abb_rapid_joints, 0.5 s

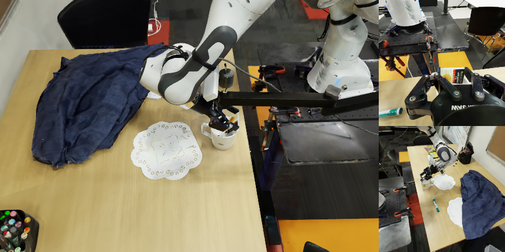R joints 37 46 -26 -107 31 89 -1, 351 158 123, -82 11 -56, 14 99 -2, 65. Camera 543 844 951, -4 -63 -78, -100 6 0
MoveAbsJ [37.2,45.9,-25.9,-106.9,31.4,89.3,-1.0], vmax, fine, tool0;
g_MoveTo 65.1;

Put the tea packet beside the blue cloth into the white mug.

MoveAbsJ [35.6,49.1,-25.3,-103.0,32.5,90.6,-1.4], vmax, fine, tool0;
g_MoveTo 24.9;
